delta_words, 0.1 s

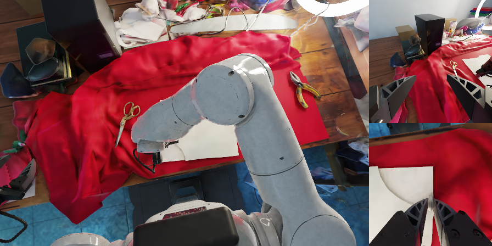R -97 849 109, 0 100 0, -100 0 -6, 9. L -449 593 26, 14 58 80, 98 1 -18, 77. Camera 869, 0 98 22, 100 0 0

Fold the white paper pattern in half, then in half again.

R right 5 up 33 tipaway 0 close 9 L right 4 down 4 away 3 tipnear 2 cw 3 close 40
